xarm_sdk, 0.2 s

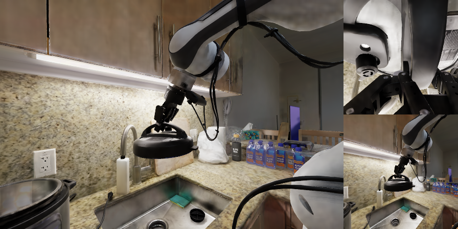R 446 20 356, 46 12 -88, -28 96 -2, 28. Camera 52 377 407, 68 -73 0, -73 -68 -1
arm.set_servo_cartesian([446.4, 20.4, 356.1, -179.0, 28.6, -163.2])
arm.set_gripper_position(304)

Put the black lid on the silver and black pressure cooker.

arm.set_servo_cartesian([463.5, 101.5, 367.8, -180.6, 30.1, -167.6])
arm.set_gripper_position(2)
